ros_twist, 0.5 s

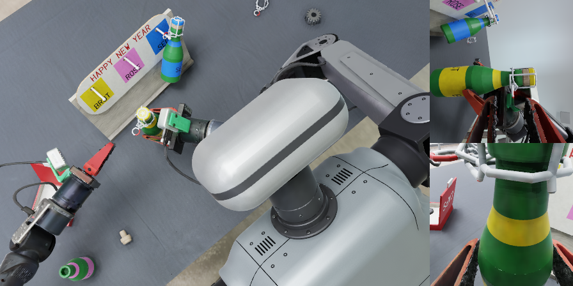R 382 61 172, 78 57 -26, 60 -80 5, 52. L 377 169 236, 27 -96 -5, -13 -8 99, 23. Camera 90 121 1064, 18 -15 -97, -64 -76 0

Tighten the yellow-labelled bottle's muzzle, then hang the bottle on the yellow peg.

right_twist: {linear: {x: 0.018, y: -0.017, z: -0.010}, angular: {x: 0.08, y: -0.01, z: -0.26}}
right_gripper: {position: 0.010}
left_twist: {linear: {x: -0.003, y: -0.023, z: -0.001}, angular: {x: -0.12, y: 0.25, z: -0.18}}
left_gripper: {position: 0.022}
